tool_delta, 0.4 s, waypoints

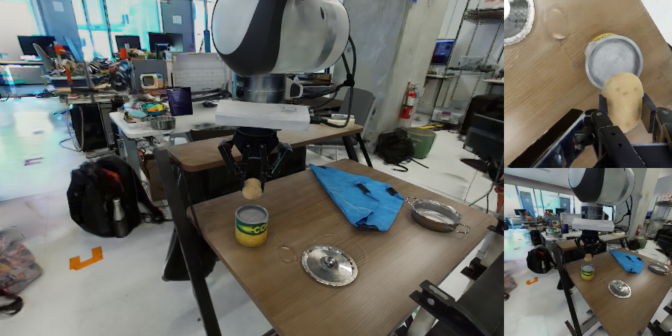R 9 249 455, -2 100 -1, -100 -2 3, 30. Camera 355, 1 42 91, 100 -3 0

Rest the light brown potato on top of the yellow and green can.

R524502512500497495470
